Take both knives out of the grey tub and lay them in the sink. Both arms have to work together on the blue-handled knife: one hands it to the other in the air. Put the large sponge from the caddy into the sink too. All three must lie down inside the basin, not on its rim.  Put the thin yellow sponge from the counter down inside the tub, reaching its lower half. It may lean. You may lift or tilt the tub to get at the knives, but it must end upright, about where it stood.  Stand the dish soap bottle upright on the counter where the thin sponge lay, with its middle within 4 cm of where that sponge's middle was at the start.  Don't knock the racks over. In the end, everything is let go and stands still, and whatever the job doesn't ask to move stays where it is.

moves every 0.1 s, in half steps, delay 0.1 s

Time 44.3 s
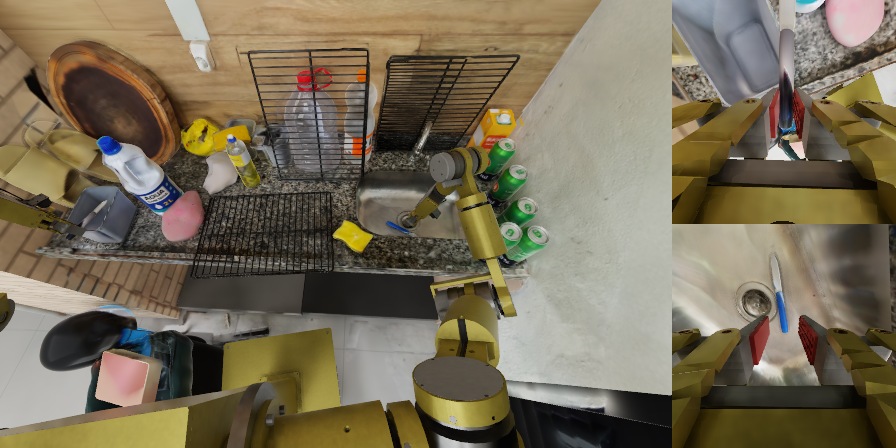C562 R559702362484598512438499421033e580641281 L321657331507599513590500456013e298626272 E500526

L501488494509510495500
L501488496509508495500
L501490496507508497500
L501492496505508497500
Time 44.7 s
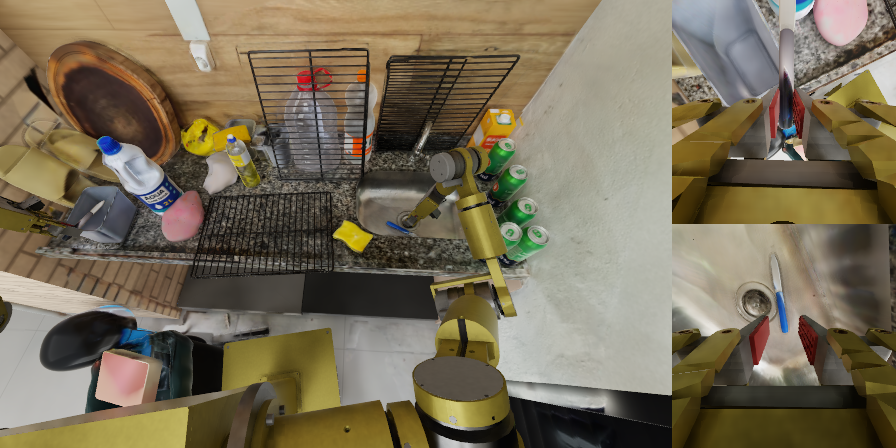C562 R559702362484598512438499421033e580641281 L321655330511598518586500449013e295627270 E500526

L500494498502504498500
L500494498504504499500
L500492498505506497500
L500494498505506497500
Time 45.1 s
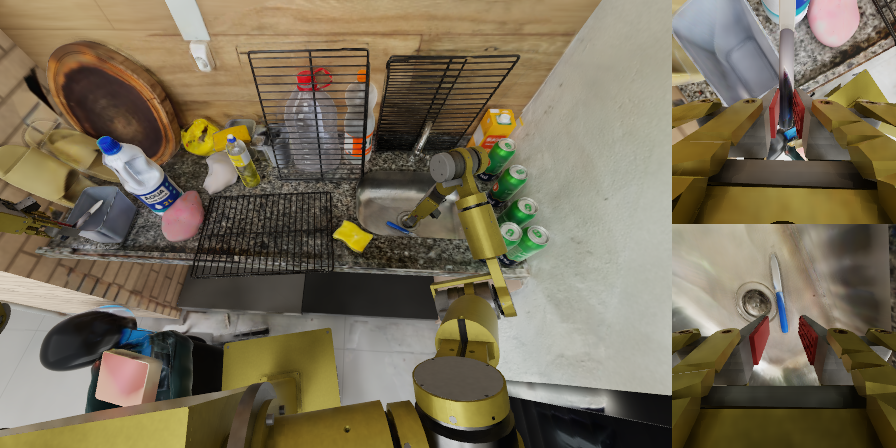C562 R559702362484598512438499421033e580641281 L321654329514597520583500445013e294628269 E500526

L500494498504504499500
L500494498502504498500
L500494498503504496500
L500494498505504497500
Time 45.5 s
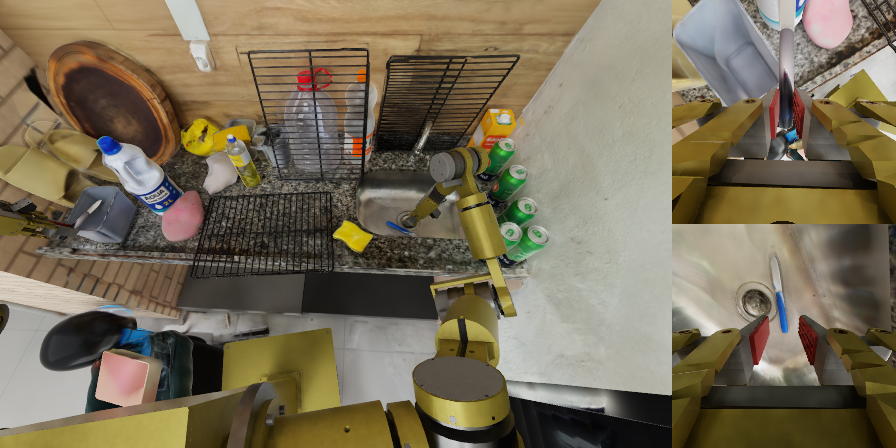C562 R559702362484598512438499421033e580641281 L322653329516596522581500442013e293629268 E500526

L500496498
L500496498502504498500
L500496498
L500494498502504498500
